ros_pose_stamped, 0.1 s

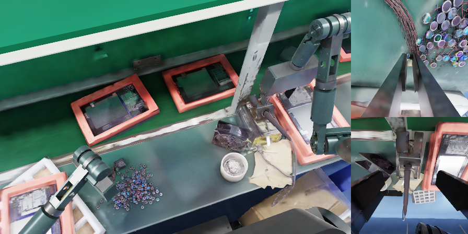R 430 -409 235, 2 1 -100, 2 -100 -1, 80. L 387 213 17, -2 6 -100, -87 -49 -1, 8. Camera 63 51 950, 48 -16 -86, -31 -95 0
right_pose: {position: {x: 0.4297, y: -0.4087, z: 0.2352}, orientation: {x: -1.000, y: -0.011, z: -0.012, w: 0.006}}
right_gripper: {position: 0.0800}
left_pose: {position: {x: 0.3871, y: 0.2135, z: 0.0171}, orientation: {x: -0.862, y: 0.507, z: 0.025, w: 0.020}}
left_gripper: {position: 0.0078}

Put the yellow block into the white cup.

right_pose: {position: {x: 0.4298, y: -0.4088, z: 0.2354}, orientation: {x: -1.000, y: -0.011, z: -0.012, w: 0.006}}
left_pose: {position: {x: 0.3873, y: 0.2138, z: 0.0171}, orientation: {x: -0.862, y: 0.506, z: 0.025, w: 0.019}}
left_gripper: {position: 0.0017}
